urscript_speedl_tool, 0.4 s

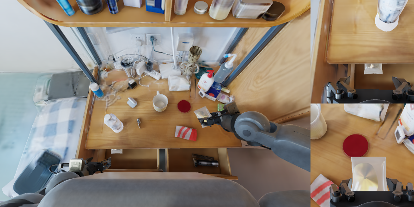R 265 731 223, -18 91 38, 91 1 41, 71. L -265 761 19, 0 93 37, 100 0 0, 89. Camera 834, 0 93 38, 100 0 0

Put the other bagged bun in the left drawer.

speedl(in_tool([0.002, -0.027, -0.032, 0.00, 0.00, 0.00]), a=5) # right
rq_move(55) # right
speedl(in_tool([0.000, 0.000, 0.000, 0.00, 0.00, 0.00]), a=5) # left
rq_move(0) # left
